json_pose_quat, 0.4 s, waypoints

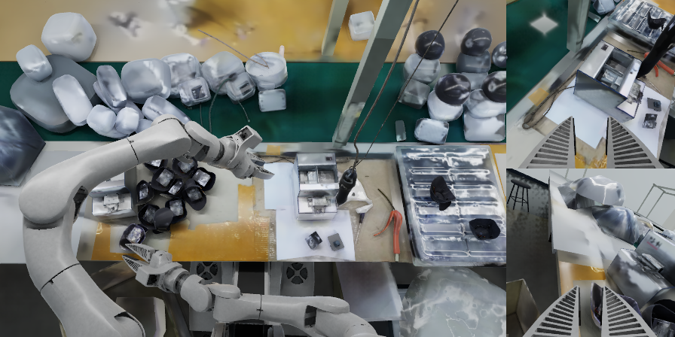R 287 398 60, 40 83 -38, 88 -24 41, 30. L 531 -26 213, 17 -55 -82, -82 -54 19, 45. Camera 73 -6 1263, 40 2 -92, 5 -100 0
{"right": {"position": [0.287, 0.398, 0.060], "rotation": [0.181, -0.587, -0.590, -0.525], "gripper": 0.030}, "left": {"position": [0.531, -0.026, 0.213], "rotation": [0.216, 0.853, -0.427, 0.208], "gripper": 0.045}}

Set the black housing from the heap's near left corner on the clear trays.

{"right": {"position": [0.300, 0.415, 0.051], "rotation": [0.180, -0.588, -0.587, -0.526], "gripper": 0.029}}
